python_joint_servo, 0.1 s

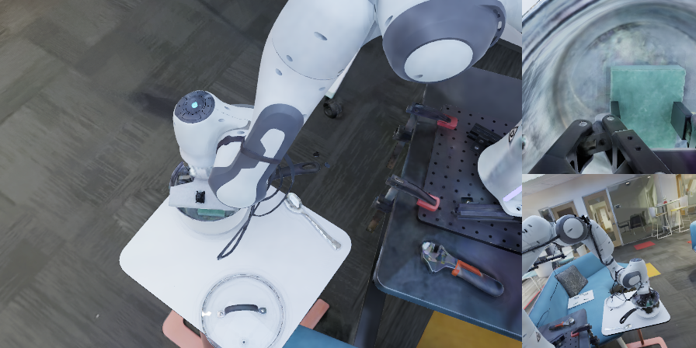R joints 22 59 -4 -102 9 160 84, 584 175 18, 1 -1 -100, 96 28 0, 50. Camera 313 594 974, 17 -47 -87, -94 -34 0
arm.servo_j([0.381, 1.026, -0.068, -1.775, 0.166, 2.789, 1.459])
arm.gripper.move(0.050)

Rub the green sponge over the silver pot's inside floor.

arm.servo_j([0.346, 1.013, -0.061, -1.789, 0.155, 2.789, 1.409])
arm.gripper.move(0.009)
